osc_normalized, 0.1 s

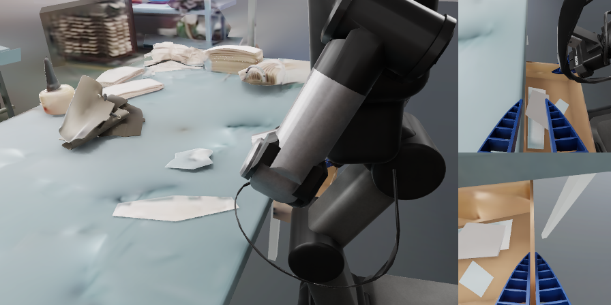R -27 -387 -87, 60 -26 -76, -35 -93 5, 5. L 80 -239 47, -17 -82 -55, -98 20 1, 33. Camera 113 769 603, 15 -86 -49, -99 -17 0

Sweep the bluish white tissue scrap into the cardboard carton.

[0.000, 0.000, 0.000, 0.000, 0.000, 0.000, 1.00, 0.171, 0.037, -0.001, -0.010, 0.009, 0.091, 0.36]
